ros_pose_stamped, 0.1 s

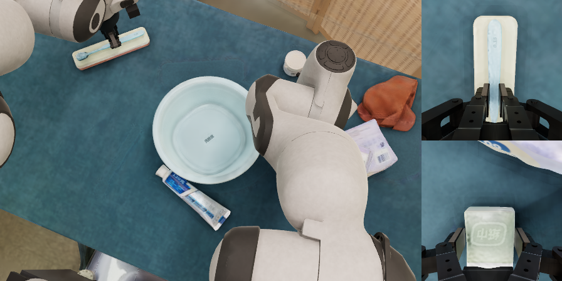R 649 -149 25, 2 -1 -100, -92 40 -3, 54. L 656 358 49, 2 0 -100, -70 -71 -1, 10. Camera 234 -77 1030, 26 11 -96, 38 -93 0
right_pose: {position: {x: 0.6491, y: -0.1491, z: 0.0246}, orientation: {x: -0.547, y: 0.837, z: -0.012, w: 0.007}}
right_gripper: {position: 0.0542}
left_pose: {position: {x: 0.6560, y: 0.3576, z: 0.0486}, orientation: {x: -0.925, y: 0.379, z: -0.011, w: 0.003}}
left_gripper: {position: 0.0104}

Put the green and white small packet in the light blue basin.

right_pose: {position: {x: 0.6505, y: -0.1454, z: 0.0198}, orientation: {x: -0.551, y: 0.835, z: 0.000, w: 0.001}}
right_gripper: {position: 0.0133}
left_pose: {position: {x: 0.6554, y: 0.3578, z: 0.0445}, orientation: {x: -0.924, y: 0.383, z: 0.002, w: 0.001}}
left_gripper: {position: 0.0305}
